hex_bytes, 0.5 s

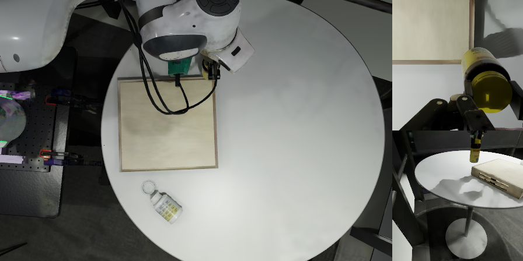R 42 804 243, 1 100 0, -3 0 100, 40. Camera 996, 0 100 7, 100 0 0

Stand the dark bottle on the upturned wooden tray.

9B64498F4800800800FFA
